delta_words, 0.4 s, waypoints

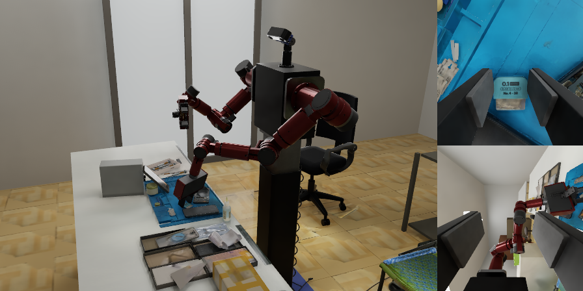R -157 526 1814, 14 0 -99, 0 100 0, 56. L -147 842 1586, -27 94 22, 62 0 78, 38. Camera 862, 0 34 94, 100 0 0

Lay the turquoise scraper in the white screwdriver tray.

R right 0 tipaway 0 open 1 L up 21 tipaway 0 close 38
